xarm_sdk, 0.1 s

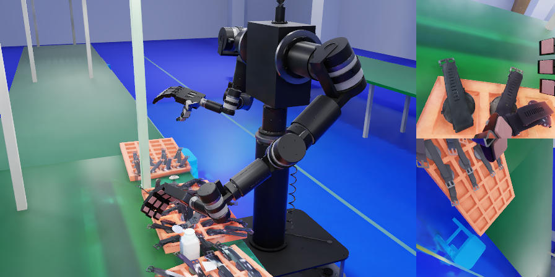R 351 -469 269, 92 2 -38, 2 -100 0, 117, tips -37 84 167, 68 210 227, 65 238 202, 65 257 170. L 589 261 55, -18 -47 -86, -86 50 -10, 91, tips -28 -95 162, 7 -189 193, 0 -215 170, -1 -232 139. Camera 940 1680 945, -32 -88 -34, -94 34 0
right.set_servo_cartesian([351.4, -468.8, 269.1, -179.9, -67.6, 1.1])
right.set_gripper_position(850)
right.move_thumb(-37.4, 84.3, 166.9)
right.move_index(68.3, 210.4, 226.9)
right.move_middle(65.4, 238.4, 202.4)
right.move_ring(64.7, 257.3, 169.8)
left.set_servo_cartesian([588.7, 261.2, 55.4, -173.5, -29.7, -123.4])
left.set_gripper_position(631)
left.move_thumb(-28.4, -94.6, 161.8)
left.move_index(7.1, -189.3, 193.3)
left.move_middle(0.0, -215.0, 169.9)
left.move_ring(-1.4, -231.7, 138.7)

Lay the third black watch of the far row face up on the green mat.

right.move_thumb(-37.4, 84.4, 166.9)
right.move_index(67.9, 210.3, 226.9)
right.move_middle(65.0, 238.3, 202.3)
left.set_servo_cartesian([589.4, 258.8, 55.3, -173.5, -29.6, -123.4])
left.set_gripper_position(629)
left.move_thumb(-28.6, -94.7, 161.3)
left.move_index(6.9, -189.1, 193.1)
left.move_middle(-0.1, -214.9, 169.9)
